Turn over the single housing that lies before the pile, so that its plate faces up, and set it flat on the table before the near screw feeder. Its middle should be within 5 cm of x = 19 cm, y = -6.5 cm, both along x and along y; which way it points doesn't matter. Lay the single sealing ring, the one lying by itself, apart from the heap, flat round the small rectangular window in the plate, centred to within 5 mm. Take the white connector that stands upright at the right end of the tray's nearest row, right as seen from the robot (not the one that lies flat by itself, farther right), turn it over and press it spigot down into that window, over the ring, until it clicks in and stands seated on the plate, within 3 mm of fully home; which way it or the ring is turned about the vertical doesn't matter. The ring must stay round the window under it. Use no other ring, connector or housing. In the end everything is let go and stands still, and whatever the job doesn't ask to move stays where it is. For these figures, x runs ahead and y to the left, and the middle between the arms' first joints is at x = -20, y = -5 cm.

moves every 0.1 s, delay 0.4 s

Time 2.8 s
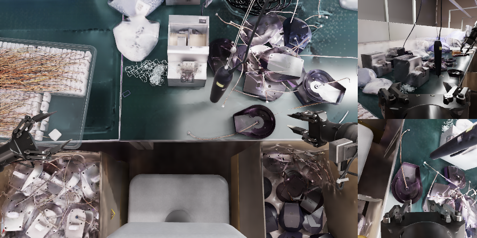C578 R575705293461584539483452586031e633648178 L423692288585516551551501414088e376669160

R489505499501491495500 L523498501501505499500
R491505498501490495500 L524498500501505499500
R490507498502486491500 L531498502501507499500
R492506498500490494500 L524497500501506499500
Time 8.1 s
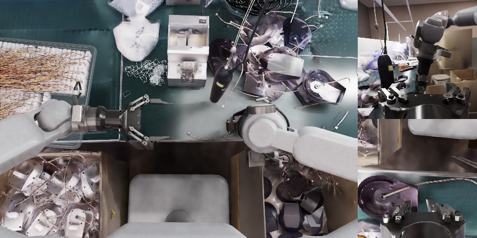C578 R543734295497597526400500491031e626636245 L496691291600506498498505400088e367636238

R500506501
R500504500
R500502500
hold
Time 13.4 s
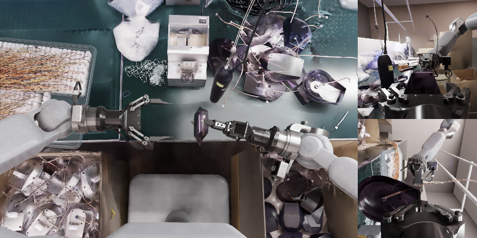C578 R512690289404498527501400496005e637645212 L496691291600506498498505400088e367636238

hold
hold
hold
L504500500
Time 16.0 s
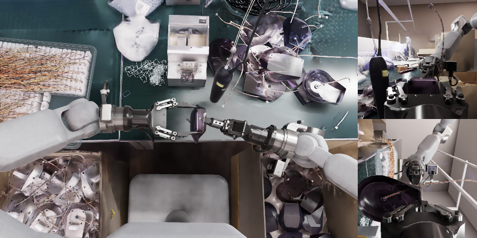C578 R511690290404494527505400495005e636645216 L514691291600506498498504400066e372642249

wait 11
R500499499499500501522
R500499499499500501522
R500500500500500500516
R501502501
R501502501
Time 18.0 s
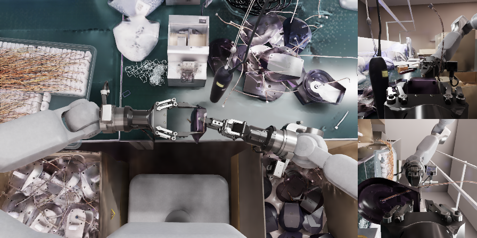C578 R511689289404493527506400496024e636645215 L514691291600506499498503400066e372642249

R522502495
R529502492501501500500
R525504492505502497526 L500502501500501503490
R518505492509502495526 L500505501501502506490
R509505491513503494517 L500507503504503511490
R504506491516504492500 L500511504505504515490
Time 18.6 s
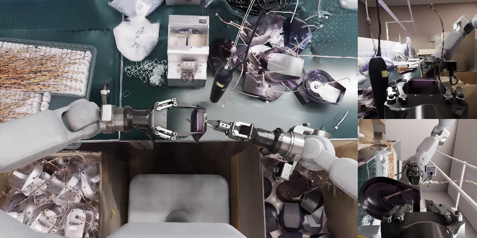C578 R517690287404493527506400495024e637644211 L514691291600506499498504400066e372642249

R501506489516504492500 L501511504505505517490
R501506489516504493500 L501512503505506518490
R501507488516504492500 L501511504506506518490
R501506489516504492500e497504476 L500512506506505518490e511484513
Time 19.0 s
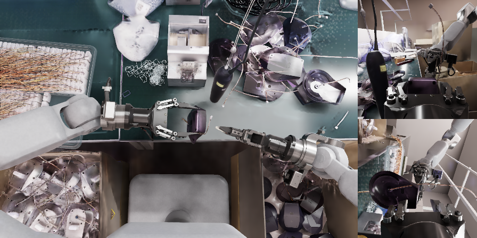C578 R524693284405498530496402479049e637643201 L514695291598518495494506400066e372639250

R501506489516504492500e497506476 L500512506505505518490e514483515
R501503491517504493500 L500511506505505517490
R501504491516503493500 L500511506506506518490
R501506490516504492500 L500512506506506518490
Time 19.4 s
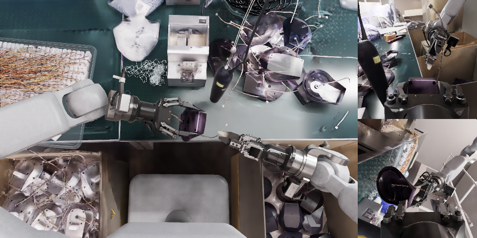C578 R524697279407502536482412457050e636642193 L514701292589544490484509402066e376632254

R501507490516504492500 L500511506506505518490
R500507489515504492500 L499512506505505518490
R501507490516504492500e495503481 L500512506505506518490
R501506489516504493500e494505480 L499513507506505519490
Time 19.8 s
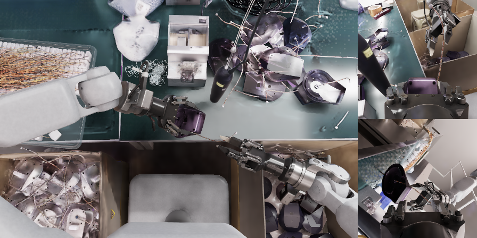C578 R525700276409504542468429438050e635643185 L514707293573567487473511404066e384624261

R502505491516504493500 L499513507506505519490
R501505491516504492500 L499513506505505518490
R502505491516504492500 L499513507505505518490
R502505490516504493500e488515470 L499513507506505518490
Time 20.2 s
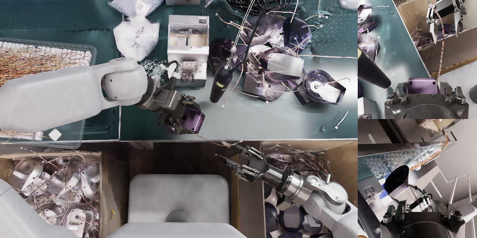C578 R526704271412505548456451425050e633643178 L514713294552584487463509408066e397614270

R502506491516504493500e483522461 L499514507505505517490e556475508
R502505494516505493500 L499516506504504515490e555479505
R502503497511504495500 L498521508504502510490
R501501498506502497500e481519471 L498524505502501505490
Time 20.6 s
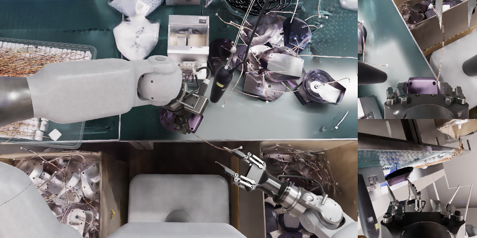C578 R527707267416503553447476418050e631645172 L513719295527596490454504412066e415606276

R501501499504501498500e479521470 L497520503
R501499502 L498516502
L499514503
Re484515483 L499514501
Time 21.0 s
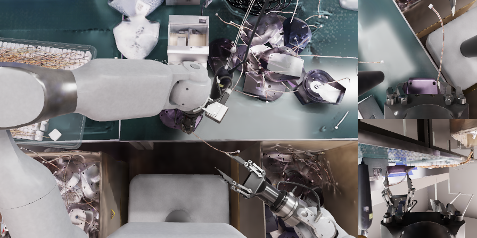C578 R527709264418501558442497418050e625651160 L514726296509599494448500414066e433601279

Re478520477 L500511501e507502502
R502498503 L500508502e507500501
L499506503
Re478519481 L499508502
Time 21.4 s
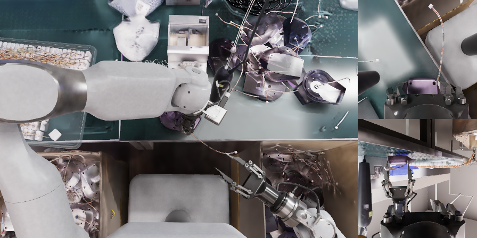C578 R527710264419501558442499419050e620656153 L513733297508600494448500415066e435604282

Re473523477 L499510502
R501498502 L499511502
L499513503
Re479518486 L499514503
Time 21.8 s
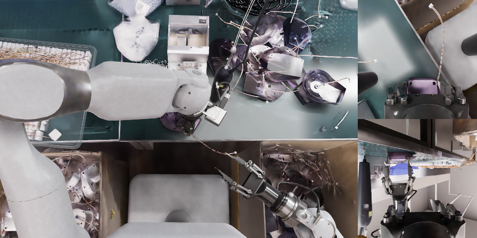C578 R527709264419500559441500419050e616659149 L514735296508599494448499414066e437605282

Re479518486 L498513503
R500499502 L498512503
L497511503
L497509503
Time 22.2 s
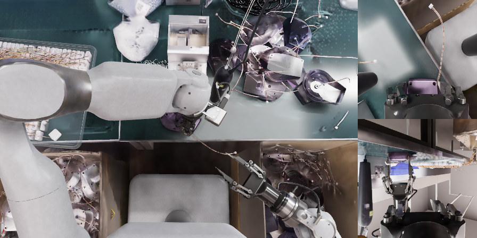C578 R528709264419500559441500419050e611663144 L514735296508599494448499415066e437605282

L495508503
L496507503
L496507503
L496507503
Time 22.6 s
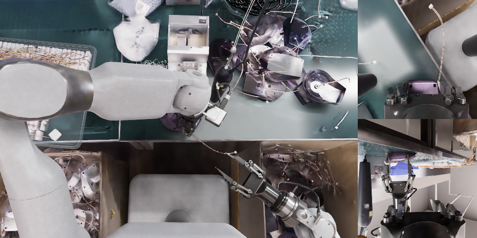C578 R528709264419500559441500419050e607667142 L514737296509599494448499415065e437606283

L496507503
L496506503
L496506503
L496507503
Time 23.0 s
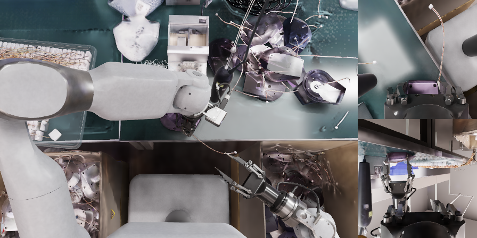C578 R527709264419500559441500419050e606668141 L514737296509599494448499415065e437606283

L496507503
L496506503
L496506503
L497504502
L499501501
L499501501501499501520
L499501502501499501520
L499501501500500501517
L498501501500500500505
L499501502
L498501502
hold
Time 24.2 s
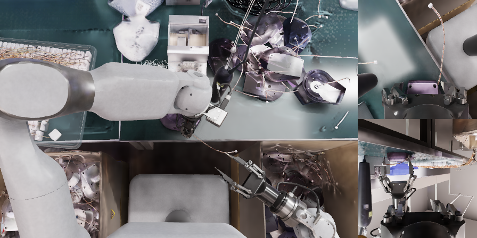C578 R527710264419500559441500419050e606668141 L514737296508600495448500414081e438606283

L499495500
L500490500
L495481504501501501460
L489476508501503501460
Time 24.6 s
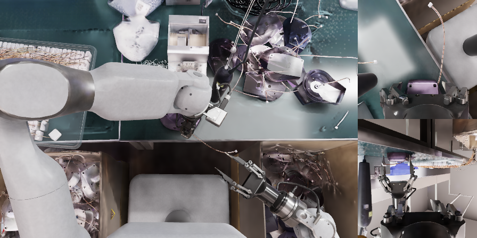C578 R527710264419500559441500419050e606668141 L514737297508600495448500414084e438606283

L480482515502505500463
L472490518502506501482
L471495516501506501493
L472495517501506501500
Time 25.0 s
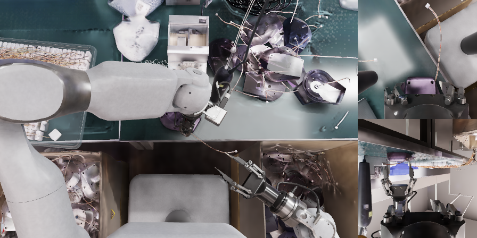C578 R527710264419500559441500419050e606668141 L513734296507600494448499415073e437604282

L469496519502506501500e477503495
L468496522502507501500e474505496
L483498511500504500500
L482499512501503501500
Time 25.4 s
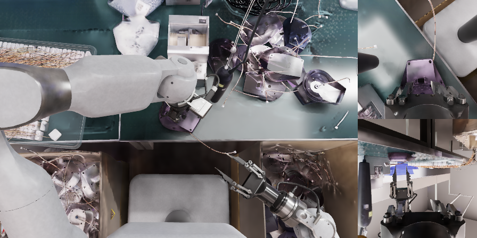C578 R527710264419500559441500419050e606668141 L502729303506600495439500421037e430599278

L474498515501506501500
L467497521502506501500e480502493
L480497514501503501500e486503496
L482497512501503500500
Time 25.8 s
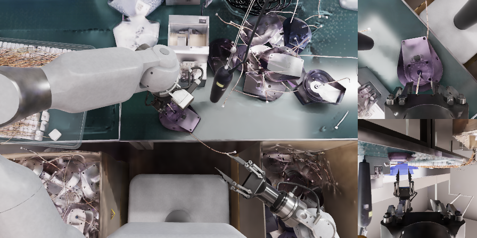C578 R527710264419500559441500419050e606668141 L492728309504600497432500426037e423600276

L475498515501507500500
L467497520501507501500
L480497514501503501500
L483497512502502501500
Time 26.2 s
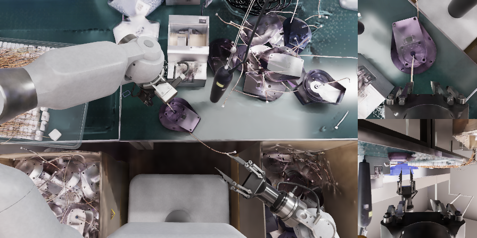C578 R527710264419500559441500419050e606668141 L482727315502600498427500432036e417600274

L481497512501504501500
L480496513501504501500
L484497512502503500500
L488497510501502500500
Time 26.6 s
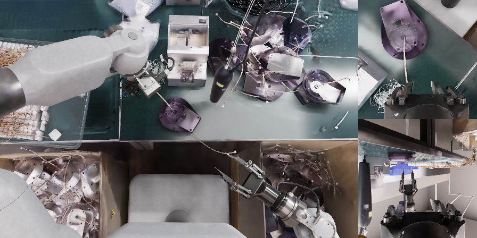C578 R527710264419500559441500419050e606668141 L473727320501600498422500438036e413601273

L491497508
L492498507501501500500
L492499505501502500500
L493498505
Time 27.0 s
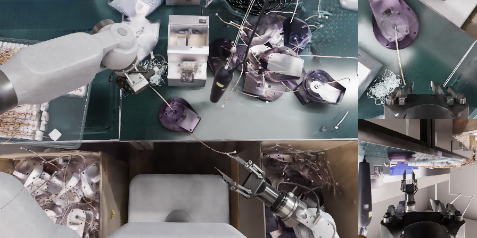C578 R527710264419500559441500419050e606668141 L466727324500600500418500443036e410601271

L494497506501501500500
L493497506501502501500
L494498505
L497498504
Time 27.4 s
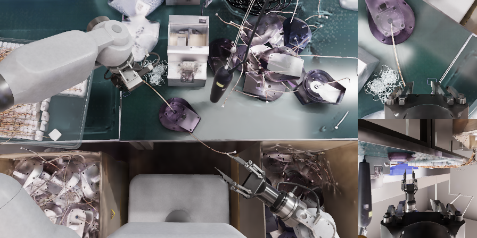C578 R527710264419500559441500419050e606668141 L463727325499600500417499445036e409601271

L499498503
L499498502
L499498501e496502499
L500498501
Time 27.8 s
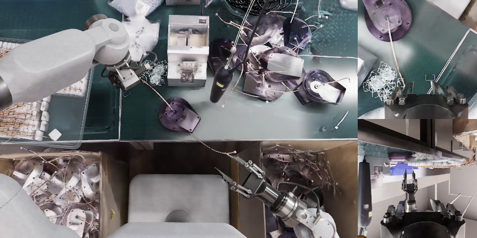C578 R527710264419500559441500419050e606668141 L461726327499600500415499447036e409601271

hold
hold
hold
L498504499
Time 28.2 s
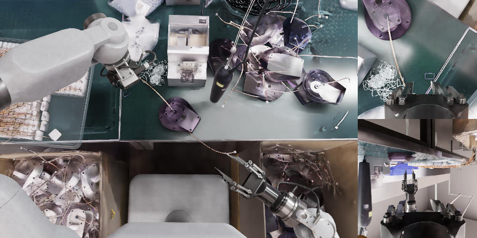C578 R527710264419500559441500419050e606668141 L461726327498600501415499447036e408601270

L496508497
L492515494
L490519491
L492515491
L494513493499499499500
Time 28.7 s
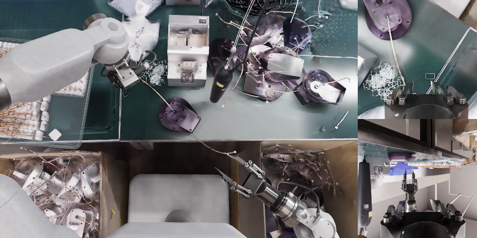C578 R527710264419500559441500419050e606668141 L461727327499600501415499447036e408602271

L496512496
L495512495
L497508496
L498507497
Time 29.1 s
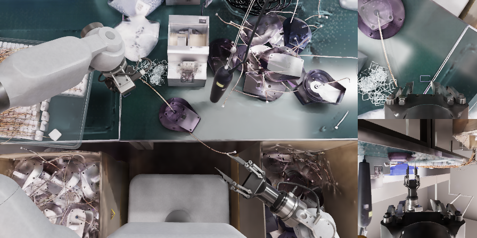C578 R527710264419500559441500419050e606668141 L458732325499600501416499446036e406604271

L499508499
L499508499
L499507499
L500506500
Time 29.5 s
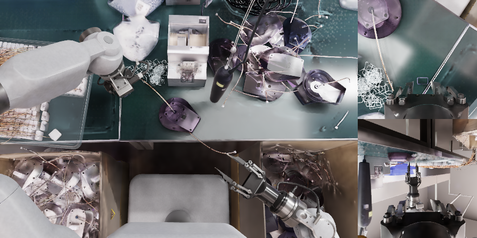C578 R527710264419500559441500419050e606668141 L456736324500600501416500446036e405606271

L500506500
L500507499
L499507498
L499507497
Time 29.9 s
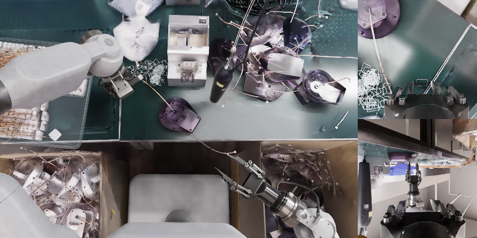C578 R527710264419500559441500419050e606668141 L456738324500600500416500446036e405607272

L499506497
L499506497
L499507497
L499507497
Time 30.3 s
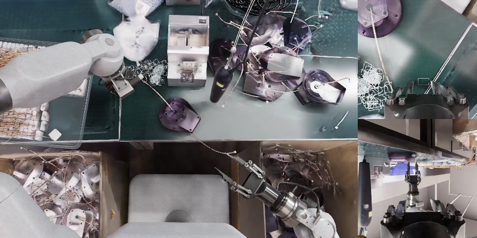C578 R527710264419500559441500419050e606668141 L456738325500600501416500446037e405607272

L499506497
L499506496
L499507496
L499507497
L499506497
L499506496
L499507496
L498507497499500501494
L498506497499500501494
L499506496499500500488
L499505496499500500488
L499505496499500500488
L499505496499500500488
L500505496499500500488
L500505496499500500494
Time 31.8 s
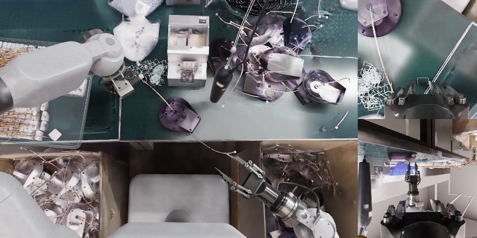C578 R527710264419500559441500419050e606668141 L456738325499600501416500446027e405607272

L499505496499500500494
L499505496499500500494
L499505496499500500504
L499505496
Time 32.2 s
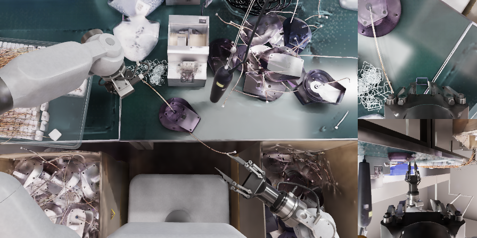C578 R527710264419500559441500419050e606668141 L456738325499600501416500446024e405607272

L500505496
L500505496
L499505496
L499505496
L499505496
L499505496
L499505496
L500505496
L499505496
L499505496
L500503496
L500500496
L502491495499499500500
L504481495500498500500
L508470497501496500500
L512464496500494500500
L521470493501494500500
L528477490501493500500
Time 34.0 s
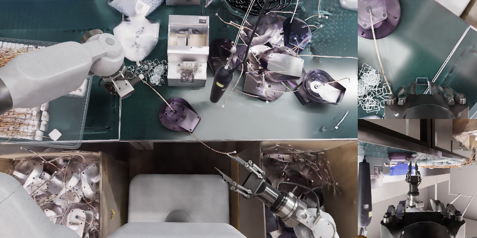C578 R527710264419500559441500419050e606668141 L456738324499600500416499445024e405607272

L520488490500497500500
L521495491500497500500
L528498487500494500500e509501506
L532499485500495500500e511501507
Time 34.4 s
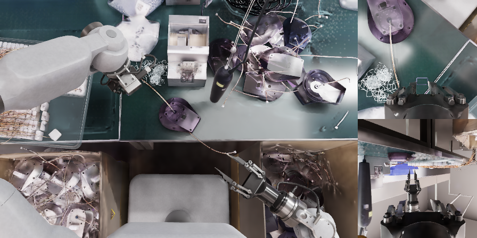C578 R527710264419500559441500419050e606668141 L462725321499600500423499436024e406601269

L531500483499495499500
L533500483500494499500
L532500485500494500500
L532501484499495500500
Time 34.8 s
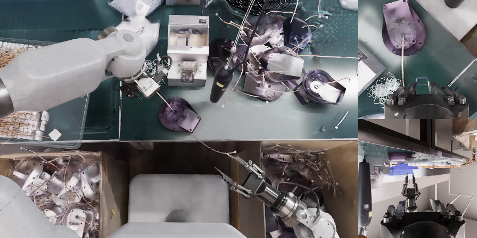C578 R527710264419500559441500419050e606668141 L471723318499600501428500431024e410599270

L533501484500494500500
L532500484500495500500
L528500485500496500500
L523500489500496500500
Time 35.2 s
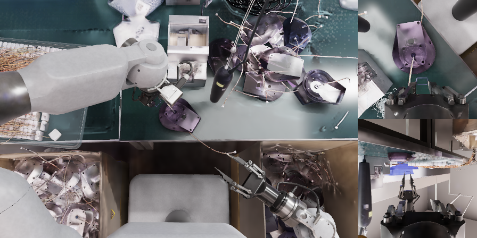C578 R527710264419500559441500419050e606668141 L485722312499600500436500423024e417599273

L519501490499497500500
L515500492
L512500495500498499500e513493500
L510500497e513491498
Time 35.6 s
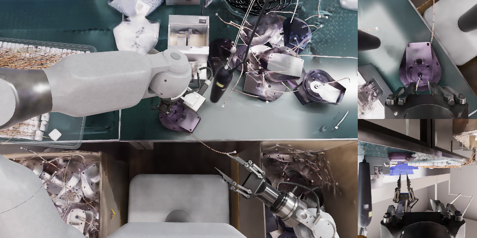C578 R527710264419500559441500419050e606668141 L495722307499600501443500418024e424599276

L505499499501499501500
L506498498
L507498498500499500500
L508498498
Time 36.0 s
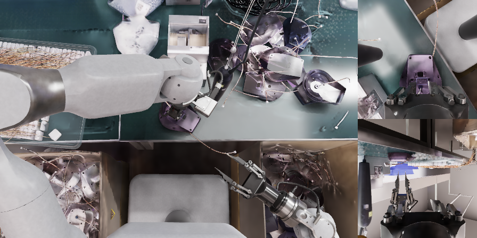C578 R527710264419500559441500419050e606668141 L502723303500600499446499416024e429599277

L507499498501498500500e512492497
L505500498e510492497
hold
hold
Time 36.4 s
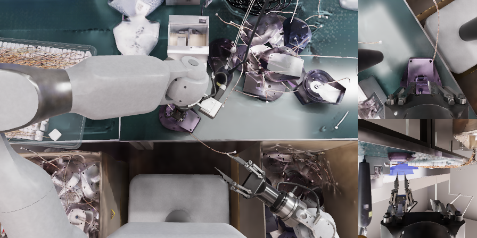C578 R527710264419500559441500419050e606668141 L504723302499600499447499415024e432598277

hold
hold
hold
hold
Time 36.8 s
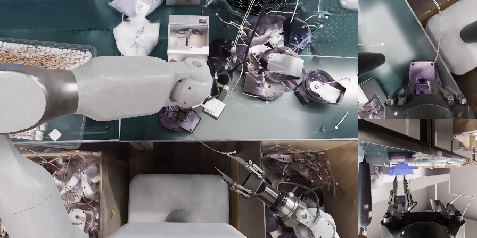C578 R527710264419500559441500419050e606668141 L506723302499600500449500414024e435596277

L498504501
L497508501
L497512500
L497513500
L497512500e505502502
L498510500e506500501
L498505500
L500504500
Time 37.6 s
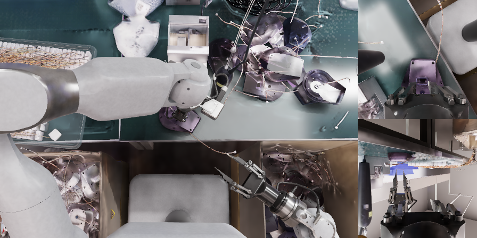C578 R527710264419500559441500419050e606668141 L505726302499600501449500414024e435597278

L500507500
L500509499
L500506499
L500504500
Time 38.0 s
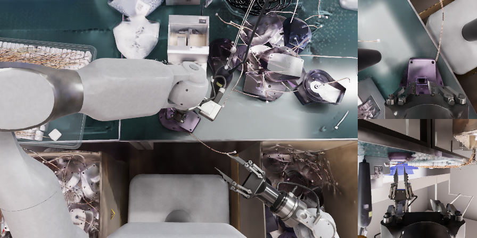C578 R527710264419500559441500419050e606668141 L504729302499600501449500414024e436598278

L500503501
L500502501
hold
hold
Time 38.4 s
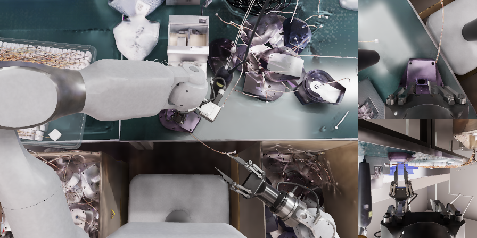C578 R527710264419500559441500419050e606668141 L504731302499600500449500414024e437599279

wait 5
L500501500500501500514
L500501500500501500509
L500500500499500500506
hold
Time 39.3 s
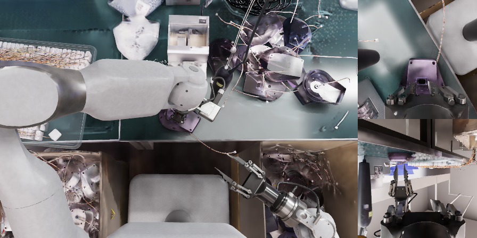C578 R527710264419500559441500419050e606668141 L504731302499600500449500414024e437599279

hold
hold
L500495499
L500490499
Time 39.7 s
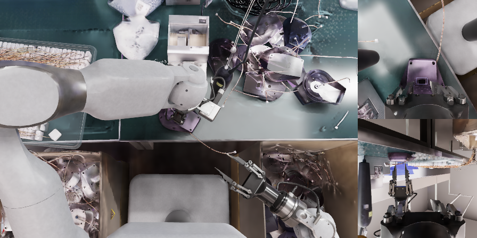C578 R527710264419500559441500419050e606668141 L504732302499600500448499414033e437599279

L497480500
L494473500501502500500
L482478499503506500488
L470487498504509501488
